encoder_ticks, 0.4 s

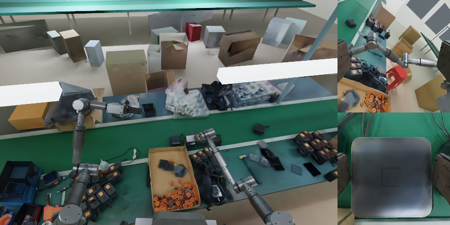R joints 152 -95 -90 -48 16 71 12, 731 -151 72, 51 12 -85, 21 -98 -2, 73. L joints 25 79 -107 -75 -96 90 -2, 561 205 558, 0 -99 -15, -77 -10 64, 78. Camera -120 46 1252, 70 -1 -71, 2 -100 3
3773,962,1021,1500,2228,2851,2184,73,2327,2945,825,1189,954,3069,2024,78

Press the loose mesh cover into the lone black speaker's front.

3773,961,1021,1509,2225,2841,2186,78,2327,2945,825,1189,954,3069,2024,78
